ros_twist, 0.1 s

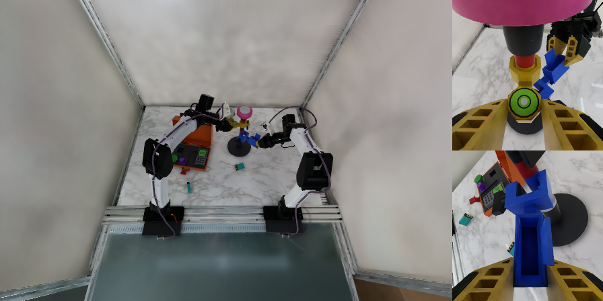R 343 -186 162, 17 75 -64, 72 -53 -44, 27. L 405 -45 245, 13 -87 -47, -99 -15 0, 32. Camera -172 13 969, 50 -2 -87, -1 -100 2

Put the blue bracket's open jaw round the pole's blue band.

right_twist: {linear: {x: 0.005, y: 0.021, z: -0.005}, angular: {x: 0.00, y: 0.00, z: 0.00}}
right_gripper: {position: 0.000}
left_twist: {linear: {x: 0.000, y: 0.000, z: 0.000}, angular: {x: 0.00, y: 0.00, z: 0.00}}
left_gripper: {position: 0.000}
